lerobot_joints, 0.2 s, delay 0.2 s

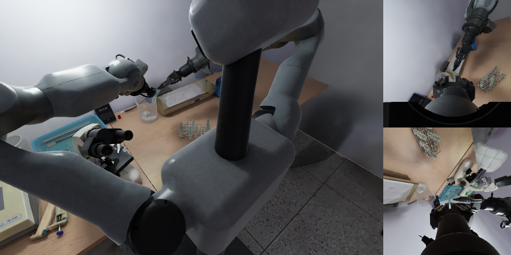R joints 96 39 -143 99 -48 26 40, 521 -153 247, 35 81 -47, -57 59 58, 10. L joints 111 64 -93 -105 -101 32 -3, 517 -113 250, 49 -59 -64, -87 -34 -35, 27. Camera -160 258 733, 54 -49 -69, -67 -74 0
{"right_j1.pos": 95.7, "right_j2.pos": 38.7, "right_j3.pos": -142.8, "right_j4.pos": 99.2, "right_j5.pos": -48.2, "right_j6.pos": 25.8, "right_j7.pos": 39.7, "right_grip.pos": 11, "left_j1.pos": 111.4, "left_j2.pos": 63.8, "left_j3.pos": -93.4, "left_j4.pos": -105.2, "left_j5.pos": -101.2, "left_j6.pos": 32.1, "left_j7.pos": -3.5, "left_grip.pos": 31}

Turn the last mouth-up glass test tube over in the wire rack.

{"right_j1.pos": 95.5, "right_j2.pos": 41.6, "right_j3.pos": -142.8, "right_j4.pos": 93.4, "right_j5.pos": -68.4, "right_j6.pos": 24.8, "right_j7.pos": 53.7, "right_grip.pos": 0, "left_j1.pos": 104.4, "left_j2.pos": 67.7, "left_j3.pos": -85.3, "left_j4.pos": -105.6, "left_j5.pos": -81.8, "left_j6.pos": 23.7, "left_j7.pos": 7.7, "left_grip.pos": 31}
